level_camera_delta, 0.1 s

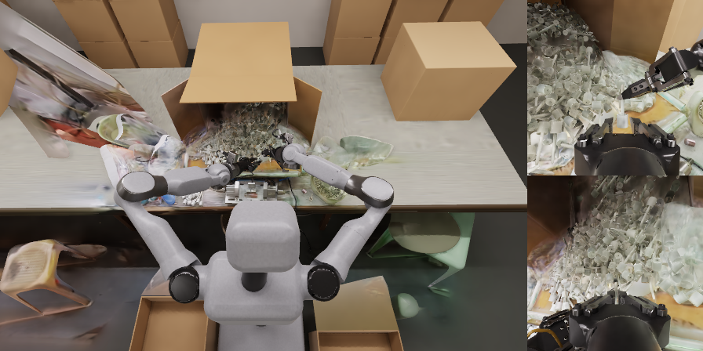R -27 1085 823, -48 69 55, 87 48 15, 4. L -45 1111 798, 56 53 63, 79 -11 -61, 28. Camera 1307, -2 84 54, 100 2 0

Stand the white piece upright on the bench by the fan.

R500500500500500500496 L499500499500500500501
